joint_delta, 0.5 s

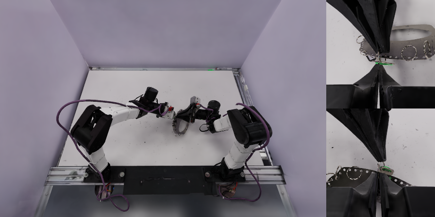R joints 12 104 29 63 -67 -6, 301 -83 98, 19 98 -8, 98 -19 -8, 2. L joints -36 105 62 1 48 62, 308 -45 106, -2 -89 -46, -87 25 -43, 2. Camera -110 11 854, 52 -1 -86, -1 -100 0

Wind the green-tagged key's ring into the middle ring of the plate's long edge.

R502499497518492506498 L499498498496494500498
